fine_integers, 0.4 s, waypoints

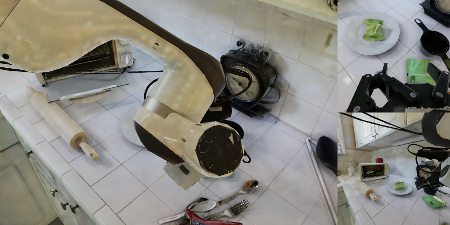R 559 -312 102, 53 43 -73, 63 -78 0, 87. Camera 124 -555 659, 59 45 -67, 60 -80 0
55887,-31244,10177,-25635,-9035,-10111,8696

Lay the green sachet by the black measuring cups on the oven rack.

56699,-38493,9087,-26382,-8354,-9624,8705
